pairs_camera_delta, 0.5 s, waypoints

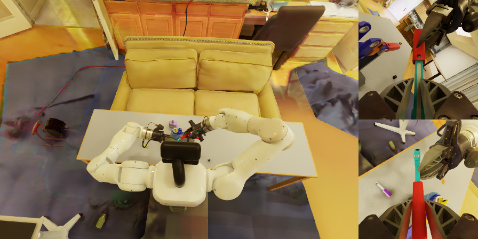R 47 102 1185, -69 38 62, -52 -85 -6, 15. L -25 140 1193, 97 23 -2, -5 12 -99, 12. Camera 1500, 0 -49 -87

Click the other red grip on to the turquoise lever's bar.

R: position x=-2 y=+1 z=-2 rotation rx=-0.1 ry=-0.8 rz=+0.5 grip=-15 | L: position x=+1 y=-1 z=-2 rotation rx=+0.0 ry=+0.3 rz=-0.1 grip=+15
